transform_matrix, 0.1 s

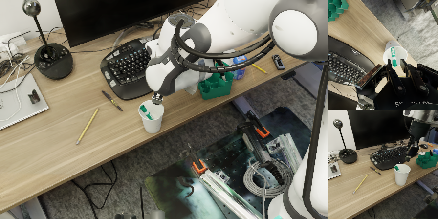R 512 172 170, 14 15 -98, -75 66 0, 31. Camera -121 463 1048, 53 -26 -80, -46 -89 -1
matrix: -0.646 -0.751 0.138 0.512 -0.735 0.661 0.152 0.172 -0.206 -0.003 -0.979 0.170; gripper: 0.031

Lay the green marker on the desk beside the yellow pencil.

matrix: -0.633 -0.761 0.144 0.520 -0.742 0.649 0.168 0.178 -0.221 0.000 -0.975 0.162
